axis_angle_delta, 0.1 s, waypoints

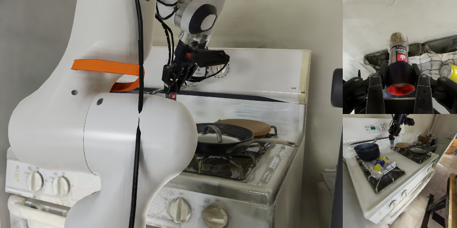R 724 67 163, 23 41 -88, -88 47 -1, 42. Camera -481 -205 358, 95 22 -22, 22 -98 0

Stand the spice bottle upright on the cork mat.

position: 0.4 -6.8 1.0; rotation: 0.01 0.04 -1.00 14.5; gripper: 0.2
